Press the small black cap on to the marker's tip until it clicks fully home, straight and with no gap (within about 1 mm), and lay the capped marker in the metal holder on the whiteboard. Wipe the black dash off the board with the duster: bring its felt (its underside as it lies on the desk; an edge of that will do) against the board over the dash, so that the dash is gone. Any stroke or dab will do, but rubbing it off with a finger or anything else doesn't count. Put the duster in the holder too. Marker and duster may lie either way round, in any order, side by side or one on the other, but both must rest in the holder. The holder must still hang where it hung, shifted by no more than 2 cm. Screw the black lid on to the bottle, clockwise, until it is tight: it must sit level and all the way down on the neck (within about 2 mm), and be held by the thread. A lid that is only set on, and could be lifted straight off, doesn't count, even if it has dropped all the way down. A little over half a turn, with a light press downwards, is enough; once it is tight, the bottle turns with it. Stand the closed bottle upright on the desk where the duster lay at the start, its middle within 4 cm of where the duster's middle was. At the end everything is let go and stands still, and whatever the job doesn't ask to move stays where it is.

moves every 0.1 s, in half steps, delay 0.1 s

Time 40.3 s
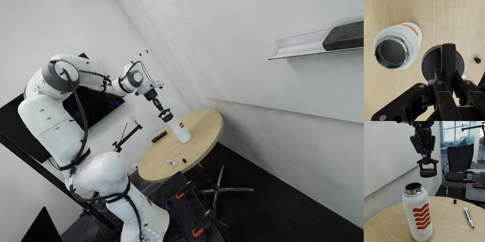C521 R416574508497600503528504404017e389470396

R498468565493490493490
R503484547493494493490
R506492544493494493490
R507492540493494493490
R506488538493494493490
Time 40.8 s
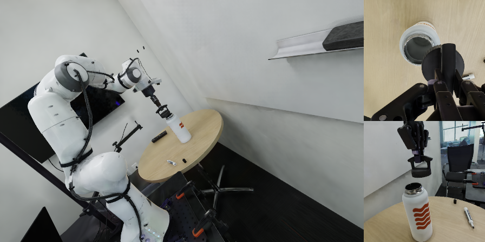C521 R413571519497600503533504406017e390473404

R508484526493496493490
R508488520493496493490
R508490514493498493490
R508490512495498491490
R508490509493498490490
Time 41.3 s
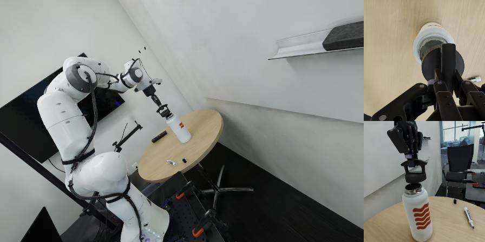C521 R412572527496600503536504407017e392477410

R508490506493498490490
R508488503495498491490
R508488503495498491490
R510486502495498491490
R510484496495500491490
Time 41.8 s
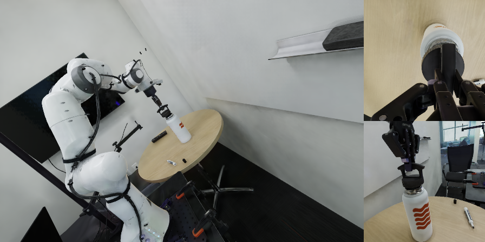C521 R411574530496600503538504408017e392480413

R512484492493500493490
R512484486493500493490
R512484483493500493490
R512484483495500491490
R512484483495502491490
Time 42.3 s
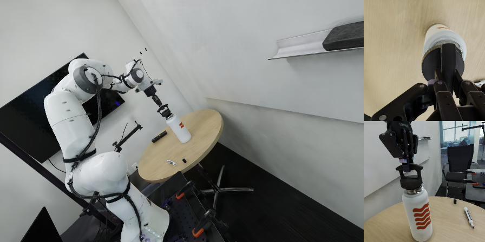C521 R412574531496600502539503408017e392480414

R509484486495502491490
R506486489497502494490
R503488492
R502492493
R502494493
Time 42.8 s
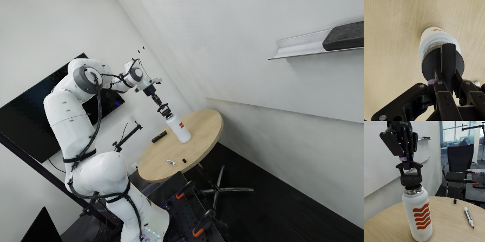C521 R413573530500600500539500408017e392480414

R500496494
R500498494
R500500494
R500502494
R500504494
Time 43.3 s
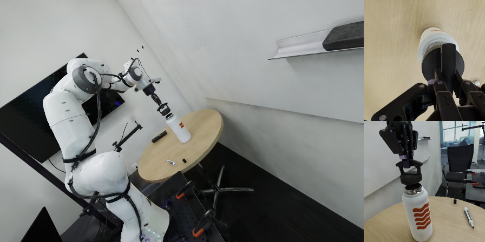C521 R413572530500600500539500408017e392480414

R499504496
hold
hold
hold
hold
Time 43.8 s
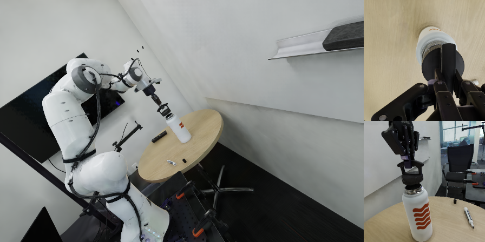C521 R413572529500600499538499408017e392480413

hold
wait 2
R501510504
R503518506
R501530504
R503536506
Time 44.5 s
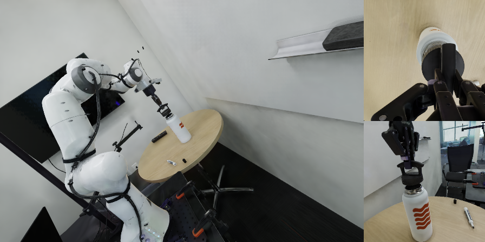C521 R413573529500600500538500408017e392480413

R503540506
R503542509
R503540506
R501538504
R501526507497540500490
